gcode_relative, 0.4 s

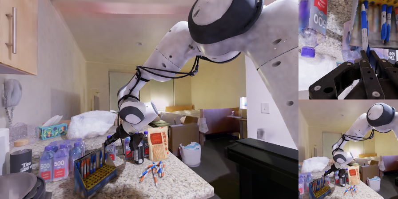R 722 51 184, 74 33 -58, -46 88 -9, 11. Camera 113 326 417, 70 -71 1, -71 -70 -2

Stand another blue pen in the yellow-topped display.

G91 G1 X0.7 Y0.2 Z-0.9 A0.0 B0.0 C0.0 S0.2
